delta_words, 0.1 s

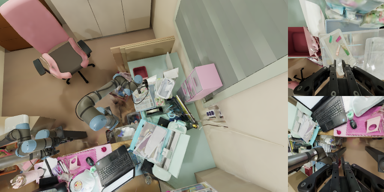R -603 1201 -40, 42 91 8, -86 42 -28, 12. L -48 1392 460, 0 100 0, 25 0 -97, 23. Camera 1547, 0 96 27, 100 -1 0

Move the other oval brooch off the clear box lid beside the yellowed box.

R right 0 close 1 L down 6 near 1 tipaway 0 open 15
